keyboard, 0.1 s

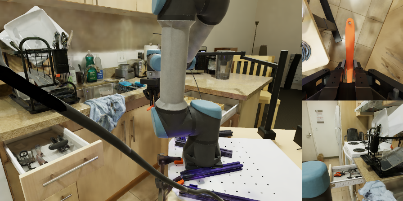R 15 355 1017, 1 100 0, -91 1 41, 13. Camera 370, 0 31 95, 100 0 0

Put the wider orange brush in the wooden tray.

> d22 f1 w18 e3 x13
